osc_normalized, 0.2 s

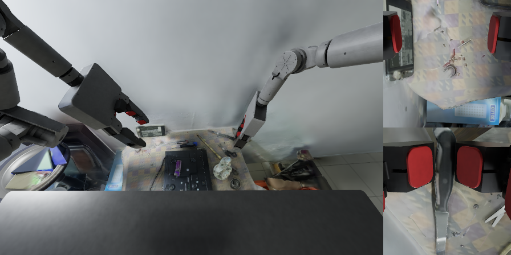R 527 -269 7, 1 4 -100, -92 39 0, 3. L 476 213 161, 8 -31 -95, -100 -3 -8, 106. Base. Head 0 52. Camera 139 -1 638, 61 -1 -79, -1 -100 1

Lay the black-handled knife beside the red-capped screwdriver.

[-0.001, -0.003, 0.012, -0.002, 0.003, 0.000, 1.00, 0.000, 0.000, 0.000, 0.000, 0.000, 0.000, -1.00, 0.000, 0.000, 0.000, 0.000, 0.000]
